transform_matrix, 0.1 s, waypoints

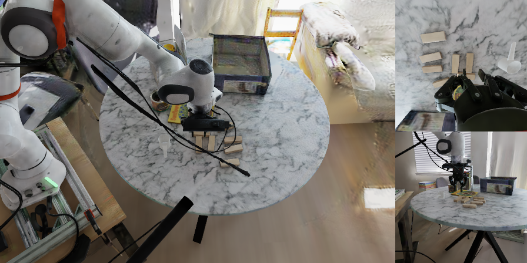R 537 -233 71, -1 1 -100, -79 62 1, 44. Camera 131 -729 942, 38 47 -80, 78 -63 0
matrix: -0.617 -0.787 -0.007 0.537 -0.787 0.617 0.010 -0.233 -0.004 0.012 -1.000 0.071; gripper: 0.044

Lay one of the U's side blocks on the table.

matrix: -0.618 -0.786 -0.005 0.534 -0.786 0.618 0.008 -0.242 -0.003 0.009 -1.000 0.041
